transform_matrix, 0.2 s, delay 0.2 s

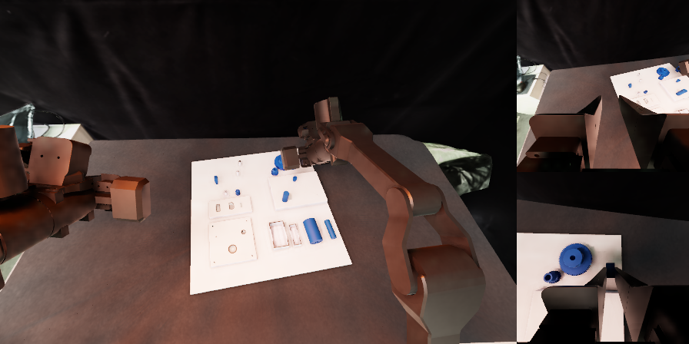R 581 -185 47, 50 9 -86, 18 -98 0, 9. L 380 220 240, 78 -4 -63, -10 -99 -5, 25. Camera 164 -24 556, 59 -2 -81, -2 -100 1
right matrix: 0.846 0.179 0.502 0.581 0.154 -0.984 0.092 -0.185 0.511 -0.001 -0.860 0.047; gripper: 0.009
left matrix: 0.620 -0.096 0.779 0.380 -0.098 -0.994 -0.044 0.220 0.778 -0.049 -0.626 0.240; gripper: 0.025

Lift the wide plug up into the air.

right gripper: 0.002
left matrix: 0.490 -0.285 0.824 0.411 -0.267 -0.949 -0.170 0.149 0.830 -0.136 -0.541 0.195; gripper: 0.026
